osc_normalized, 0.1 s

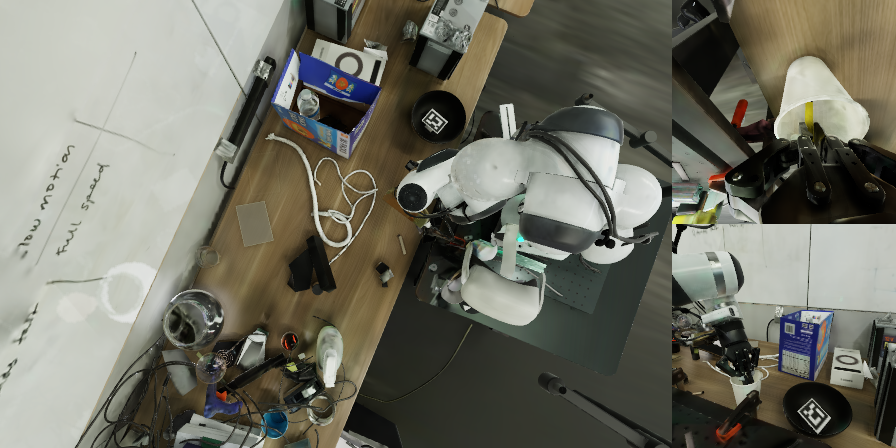R 293 -22 100, -13 -43 -90, 97 -26 -2, 12. Camera 441 323 1407, 3 -7 -100, -91 -41 0

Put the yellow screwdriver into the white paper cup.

[0.000, 0.000, 0.000, -0.004, 0.003, -0.003, 1.00]
